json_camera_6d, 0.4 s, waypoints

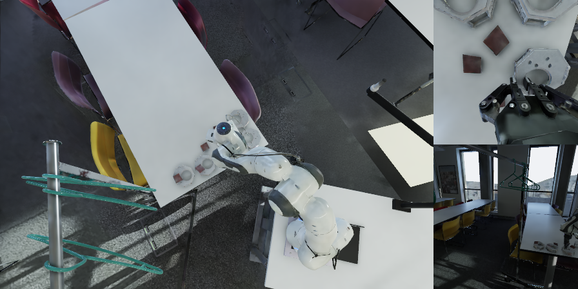R 32 16 1455, 0 26 97, 49 84 -23, 24. Camera 1442, 0 -26 -97
{"arm": {"position": [0.032, 0.016, 1.455], "rotation": [0.870, -0.476, 0.127, 0.493, 0.840, -0.226], "gripper": 0.024}}

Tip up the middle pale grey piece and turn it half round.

{"arm": {"position": [0.031, 0.012, 1.440], "rotation": [0.869, -0.488, 0.083, 0.493, 0.841, -0.221], "gripper": 0.000}}
